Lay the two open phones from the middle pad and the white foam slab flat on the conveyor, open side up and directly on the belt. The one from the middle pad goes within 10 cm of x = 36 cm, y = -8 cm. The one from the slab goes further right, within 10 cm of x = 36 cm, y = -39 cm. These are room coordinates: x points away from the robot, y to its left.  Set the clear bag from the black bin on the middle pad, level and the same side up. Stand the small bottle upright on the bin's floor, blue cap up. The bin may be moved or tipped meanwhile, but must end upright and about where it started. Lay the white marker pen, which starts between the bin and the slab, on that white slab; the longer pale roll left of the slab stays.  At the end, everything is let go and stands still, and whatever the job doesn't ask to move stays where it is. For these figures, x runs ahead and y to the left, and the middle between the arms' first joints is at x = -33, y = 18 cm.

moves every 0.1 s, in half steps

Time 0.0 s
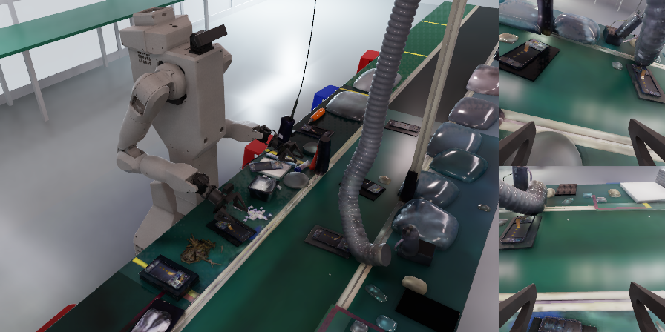C535 R490795582577534446442501418090e362786678 L559795685578535449455475414089e418785758

R496502505501500503500 L500502500503514497500
R495502507501500503500 L502500496504530495500
R493506512503502503500 L506500502507538494500e573504606
R492506514504502506500 L507506505509538495500e581498607
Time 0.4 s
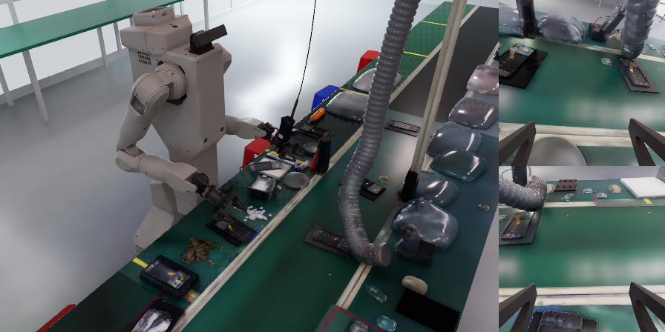C535 R489796583576537447442501418090e361785679 L559794685570534436440479423089e425786770

R491506516506500507500e483494495 L503504499509544493500e586494602
R489504515504500506500e480494492 L503504499509546493500e590490597
R491506518504500506500 L505504504509546493500e594484593
R488508514503502508500 L507502505508544490500e596480587
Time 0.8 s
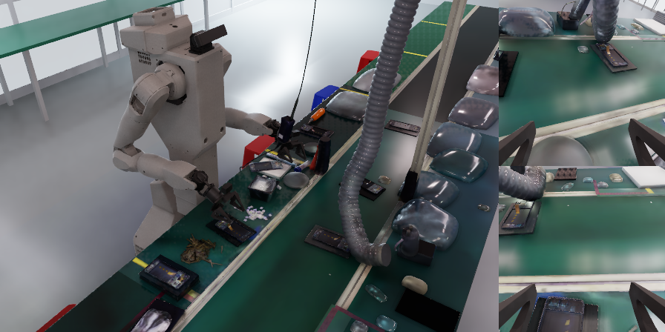C535 R486798586574543448442500418090e358784678 L558796685550536421420485442089e440783787

R491508516504502506500 L506500507508544490500e594476582
R493506517505502504500 L503502510508544490500e593472575
R491506516504502506500e487494499 L502502512508544490500e591468568
R491506516504500506500e484494496 L501502513510542491500
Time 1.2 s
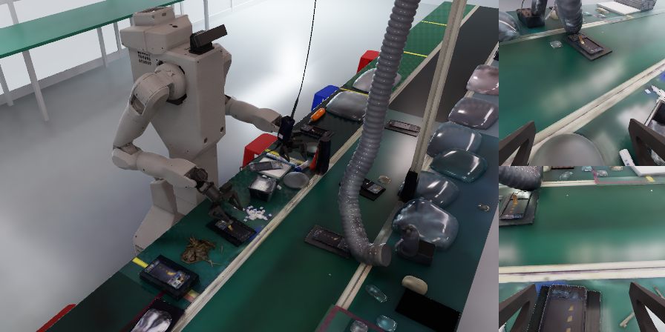C535 R484800590571548448441501419090e356783680 L556797687526538411405492469089e456778801

R491506516504500506500 L501502513510540491500
R489506515504500506500 L498500514508538490500
R489506515504502506500 L496502516508538490500
R489506515504502506500 L493504517509538493500
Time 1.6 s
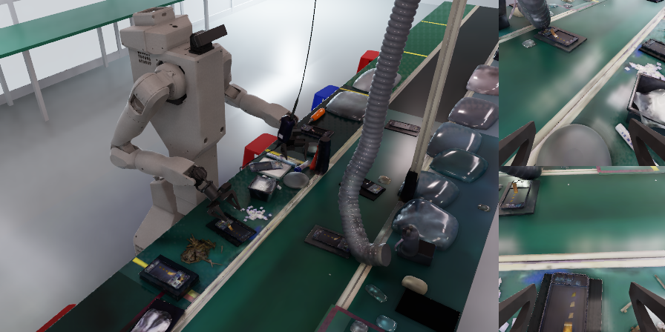C535 R482802592569553450441500419090e354781681 L554798690503542410400498496089e470770810

R491508516504502506500e489494500 L492504519510538491500
R491506516504502506500e486494497 L493502521509538489500
R491506516504500506500 L490504524510540491500
R490506513504500506500 L489506526510540491500
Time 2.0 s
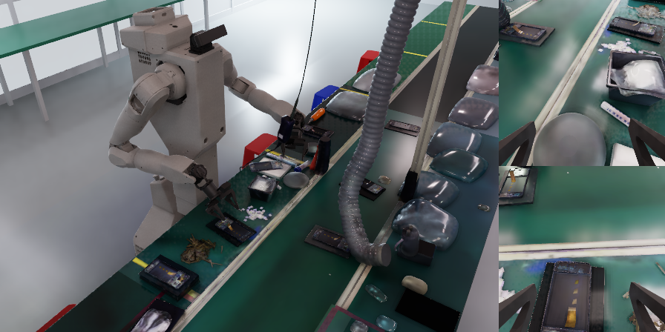C535 R479804596565558451440500420090e352780681 L550799694480549415403503524089e483763815

R491508516505500504500 L491504527509538489500
R491506516505502504500 L489502526509536489500
R489506515504502506500 L484506528511538489500
R491506516506502507500e492496499 L483506532511538489500
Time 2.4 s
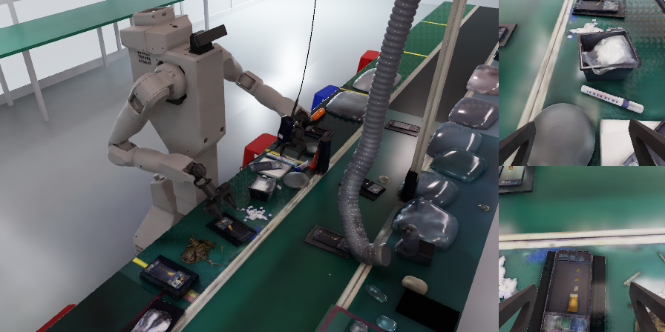C535 R477806599562562453439500420090e351779683 L546801701462556427414506550089e493756818

R491506516506500507500e491496496 L484504533509538489500
R491506516504500506500 L482504534509538489500
R490506513502500505500 L482506534511536489500
R491508516504502506500 L482504534511536489500
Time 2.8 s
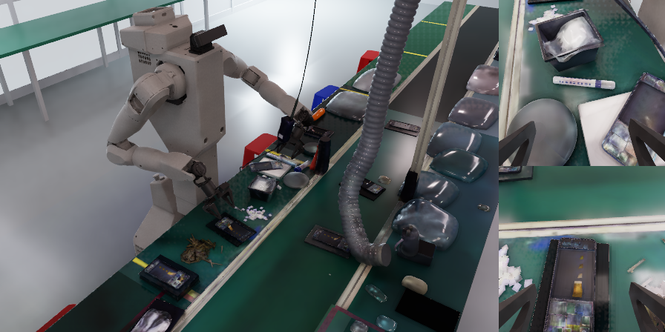C535 R475808602559567456440501420090e350778683 L541804708449565444431507572089e500750820

R491506516504502506500 L480504533509538489500
R491504516504502506500e491496496 L480504533508538490500
R491506516504502506500e487496490 L480504533508538490500
R491506516504500506500 L480502528509538489500e545454506
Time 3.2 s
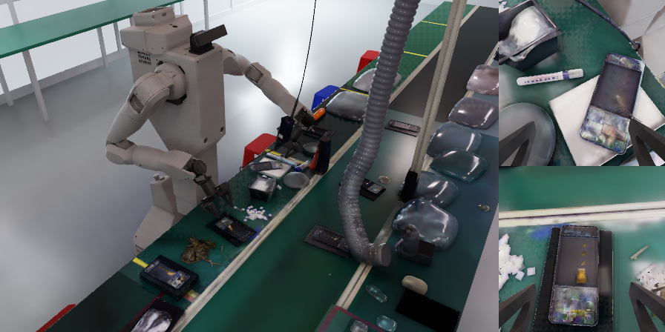C535 R473810605555571457438500421090e348778684 L535807716440571463452505588089e505745821

R495502507 L492496514506522492500e541454506
R497502507502500501500 L498494516506520492500
R497504507503500503500 L499494517504522491500
R496504509 L489500517505524493500e528472501
